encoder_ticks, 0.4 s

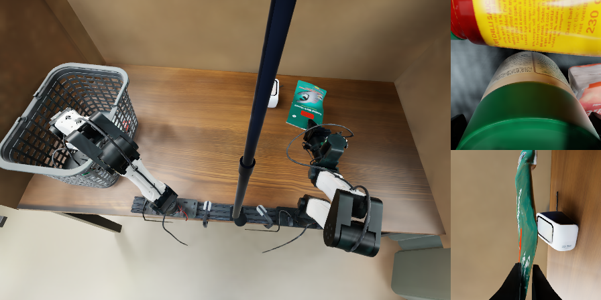R joints -9 61 10 40 -15 92, 331 -259 175, 98 10 -18, -18 5 -98, 10. L joints 61 103 73 -62 0 -21, 155 523 82, -1 -2 -100, 99 -15 0, 91. Camera -188 46 881, 47 2 -88, 8 -100 2
1940,2737,2164,2503,1874,3089,10,2738,3215,2875,1347,2044,1805,91

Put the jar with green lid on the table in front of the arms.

1940,2737,2164,2503,1874,3089,0,2739,3229,2890,1351,2047,1806,25
